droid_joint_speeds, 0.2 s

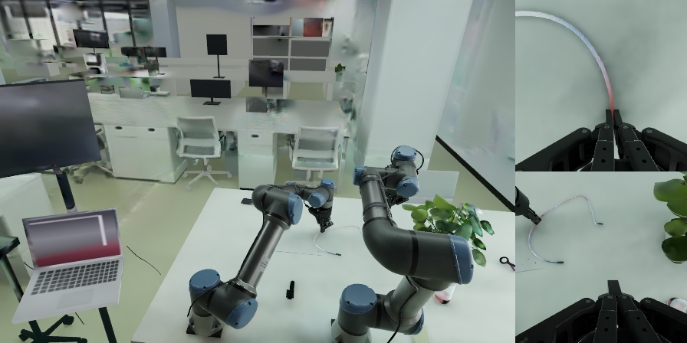R joints -94 -68 -110 -74 89 2, 399 -448 360, 31 -4 -95, -13 -99 0, 0. L joints -117 -144 -58 -69 90 201, 663 -203 13, 0 0 -100, 75 66 0, 3. Camera -836 -41 1103, 89 13 -44, 14 -99 0

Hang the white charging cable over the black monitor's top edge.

[0.00, 0.00, 0.00, 0.00, 0.00, 0.00, 1.00, -0.05, 0.12, -0.17, 0.21, 0.16, 0.00, 1.00]
